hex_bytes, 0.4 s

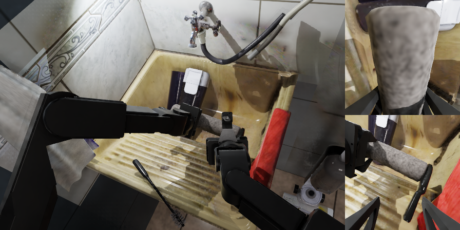R 13 652 340, -5 73 68, 99 10 -3, 62. L -77 721 488, 25 79 56, 42 -61 67, 47. Camera 986, -18 80 57, 98 21 0

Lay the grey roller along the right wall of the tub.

8FD8138D7A137B554745F800800800800800800FBC
